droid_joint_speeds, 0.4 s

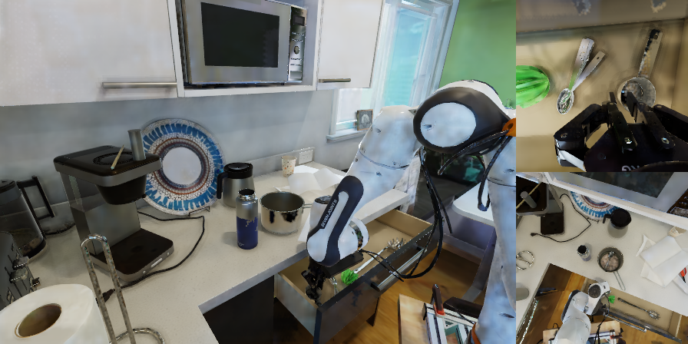R joints -6 19 -11 -147 15 166 2, 414 -150 -134, 0 -1 -100, 54 84 -1, 24. Camera 288 537 551, 43 -83 -36, -89 -46 0

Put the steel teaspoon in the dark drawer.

[0.00, 0.00, 0.00, 0.00, 0.00, 0.00, 0.00, 0.73]
